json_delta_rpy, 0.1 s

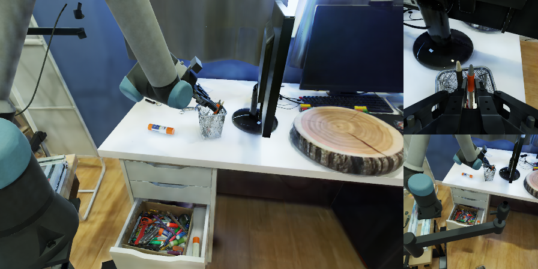R 471 355 125, 70 -19 -69, -20 -98 6, 10. Camera 237 -313 490, 23 79 -57, 96 -27 1

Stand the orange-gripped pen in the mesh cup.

{"arm": {"position": {"x": 0.0, "y": 0.0, "z": -0.4}, "grip": 0.28}}
